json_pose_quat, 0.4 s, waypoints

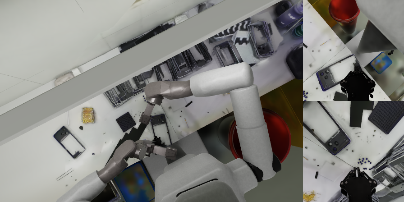R 382 -47 22, 0 -1 -100, 80 61 0, 5. L 147 41 14, -29 -36 -89, -77 64 0, 0. Camera 320 2 1131, 5 -2 -100, -46 -89 0
{"right": {"position": [0.382, -0.047, 0.022], "rotation": [0.002, 0.444, 0.896, -0.003], "gripper": 0.005}, "left": {"position": [0.147, 0.041, 0.014], "rotation": [0.216, 0.414, -0.879, 0.101], "gripper": 0.000}}

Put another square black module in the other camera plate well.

{"right": {"position": [0.326, -0.037, 0.038], "rotation": [0.001, 0.608, 0.794, 0.000], "gripper": 0.002}, "left": {"rotation": [0.216, 0.415, -0.878, 0.102]}}
